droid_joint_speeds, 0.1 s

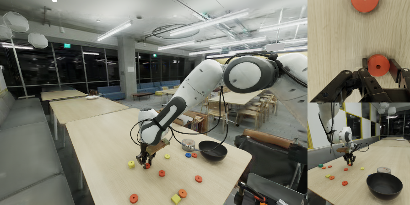R joints 13 40 0 -101 -2 143 16, 641 159 13, 0 -1 -100, 2 100 -1, 36. Camera 168 558 547, 70 -68 -24, -70 -72 -1

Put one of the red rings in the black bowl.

[0.02, -0.24, -0.03, -0.14, -0.03, -0.09, 0.01, 1.00]
